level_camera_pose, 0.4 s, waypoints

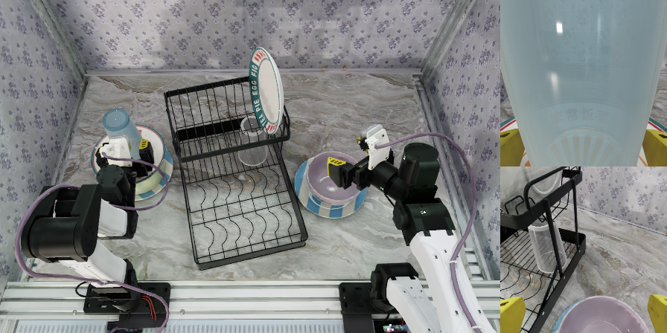R 211 705 456, -54 32 78, 82 1 57, 82. L -331 813 550, -14 11 98, 99 1 14, 76. Camera 947, -1 86 51, 100 1 0
R553676364446532578582501557082 L417703387486511598599501514076

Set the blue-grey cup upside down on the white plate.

L417704387486513598599501514036
